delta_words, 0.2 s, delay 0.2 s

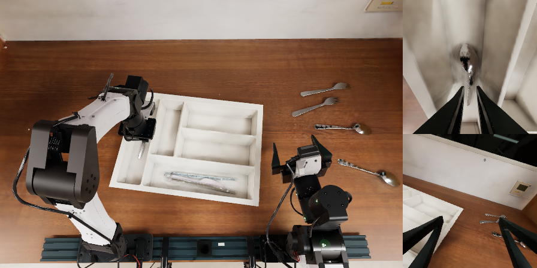R 235 633 251, -11 9 99, 96 -25 13, 94. L -190 786 333, 1 100 1, 99 0 -13, 23. Camera 813, 0 91 40, 100 0 0

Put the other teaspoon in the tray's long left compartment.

R right 0 tipaway 0 L left 27 up 65 near 9 ccw 8 open 21
